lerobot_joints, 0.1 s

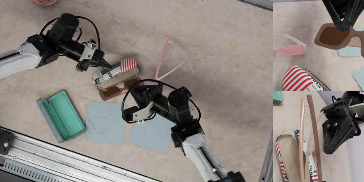R joints 39 103 47 33 -36 -71, 299 -37 135, 22 92 -32, 60 13 79, 3. L joints -27 117 68 6 60 39, 345 61 113, -7 -94 -34, -100 7 0, 0. Camera 165 -94 1125, 13 4 -99, 31 -95 0
{"right_j1.pos": 38.6, "right_j2.pos": 102.7, "right_j3.pos": 46.8, "right_j4.pos": 32.9, "right_j5.pos": -36.0, "right_j6.pos": -71.1, "right_grip.pos": 3, "left_j1.pos": -26.8, "left_j2.pos": 116.6, "left_j3.pos": 68.1, "left_j4.pos": 5.7, "left_j5.pos": 60.2, "left_j6.pos": 38.8, "left_grip.pos": 0}

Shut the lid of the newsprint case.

{"right_j1.pos": 40.6, "right_j2.pos": 109.0, "right_j3.pos": 43.9, "right_j4.pos": 39.6, "right_j5.pos": -28.4, "right_j6.pos": -88.9, "right_grip.pos": 0, "left_j1.pos": -26.7, "left_j2.pos": 116.8, "left_j3.pos": 68.4, "left_j4.pos": 6.4, "left_j5.pos": 61.7, "left_j6.pos": 39.1, "left_grip.pos": 0}
